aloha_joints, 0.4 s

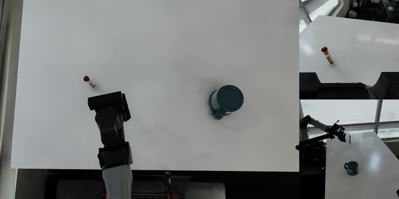R joints 11 97 60 3 1 -1, 454 83 115, 82 14 -56, 18 -98 2, 47. Camera 325 -28 915, 17 -1 -98, -3 -100 1
[0.187, 1.694, 1.045, 0.052, 0.017, -0.009, 0.63]

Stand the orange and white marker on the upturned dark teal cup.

[0.314, 1.820, 1.248, -0.108, 0.005, -0.001, 0.63]
